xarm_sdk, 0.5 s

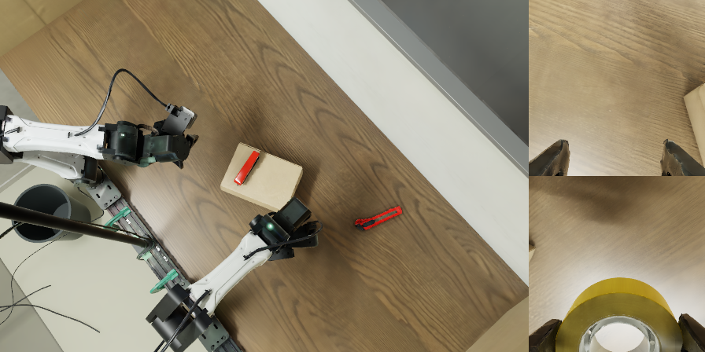R 301 -248 124, 13 -10 -99, -55 -84 1, 55. L 286 123 193, 63 15 -76, 27 -96 3, 44. Camera 215 -277 1225, 15 17 -97, 77 -64 0
right.set_servo_cartesian([301.4, -247.6, 124.0, 179.4, -9.2, -33.1])
right.set_gripper_position(481)
left.set_servo_cartesian([285.7, 123.2, 193.2, 177.9, -40.7, 16.8])
left.set_gripper_position(382)

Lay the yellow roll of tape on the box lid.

right.set_servo_cartesian([344.8, -199.1, 147.3, 180.0, -11.5, -37.2])
right.set_gripper_position(433)
left.set_servo_cartesian([269.0, 193.4, 194.6, 180.5, -49.1, 13.4])
left.set_gripper_position(383)
